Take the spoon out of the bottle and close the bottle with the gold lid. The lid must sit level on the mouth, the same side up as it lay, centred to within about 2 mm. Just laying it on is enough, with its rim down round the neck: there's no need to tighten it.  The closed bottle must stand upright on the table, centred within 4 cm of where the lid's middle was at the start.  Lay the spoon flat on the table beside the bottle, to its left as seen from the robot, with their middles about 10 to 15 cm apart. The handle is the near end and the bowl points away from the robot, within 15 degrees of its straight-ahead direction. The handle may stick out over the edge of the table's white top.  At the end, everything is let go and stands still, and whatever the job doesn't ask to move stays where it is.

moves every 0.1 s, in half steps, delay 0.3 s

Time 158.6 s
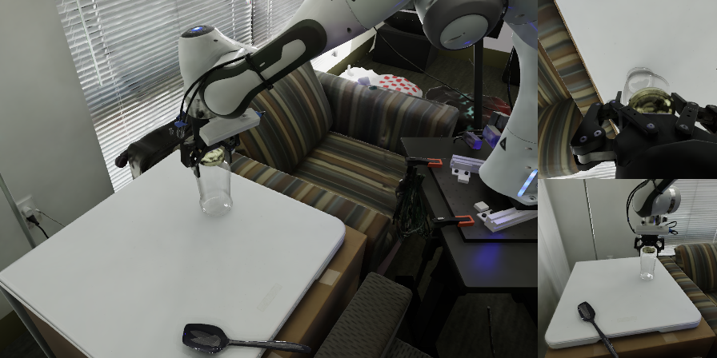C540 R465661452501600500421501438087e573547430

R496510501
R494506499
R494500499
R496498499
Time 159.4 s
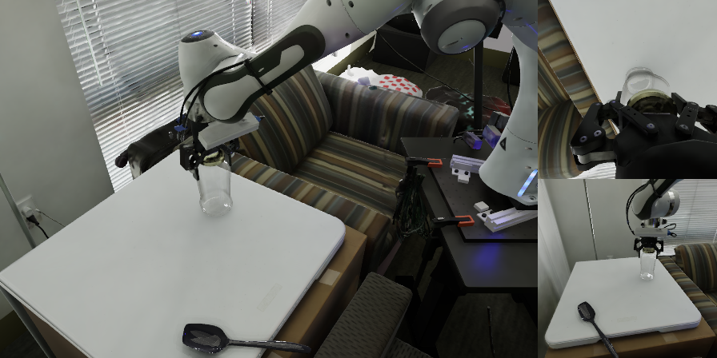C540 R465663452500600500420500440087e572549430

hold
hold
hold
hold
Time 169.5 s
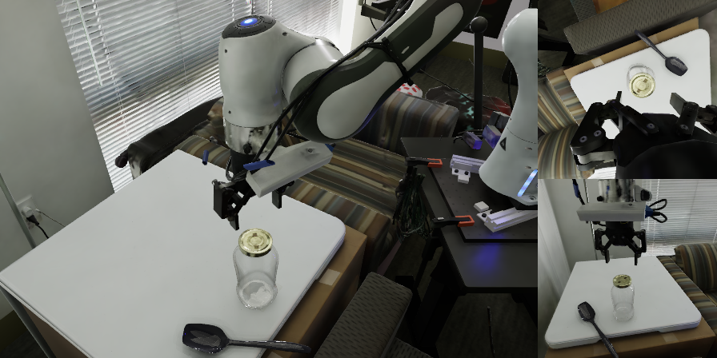C540 R495634383501600500420501441088e601521409

R496500497
R496500497
R496500497
R496500497
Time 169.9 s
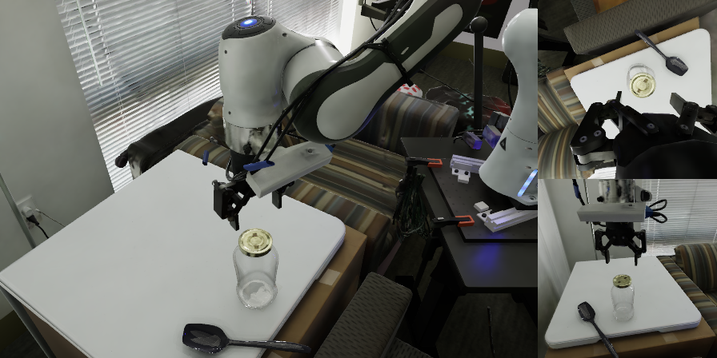C540 R495635383501600501420501441088e601521409

hold
hold
hold
hold
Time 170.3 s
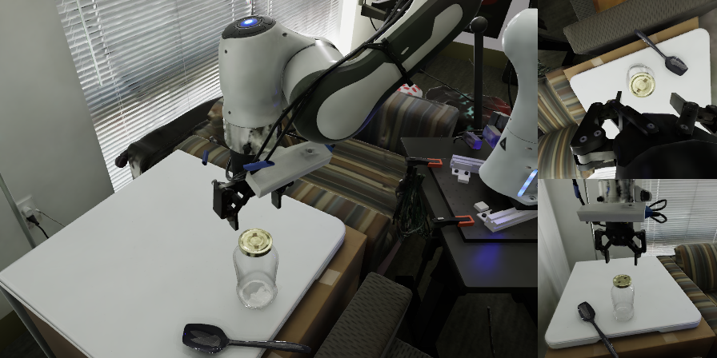C540 R494635383500600500420501441088e601521409

hold
hold
hold
hold
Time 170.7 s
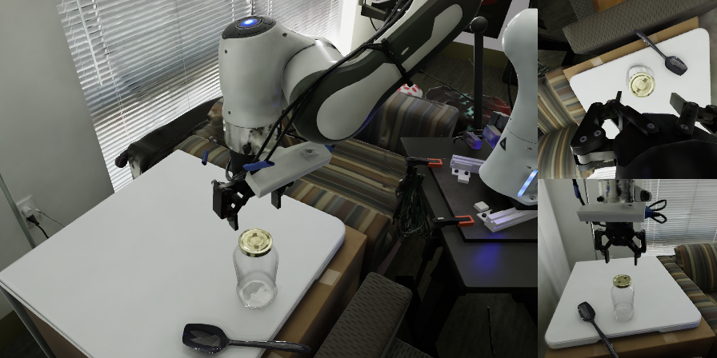C540 R494635383500600500420500441088e601521409

done
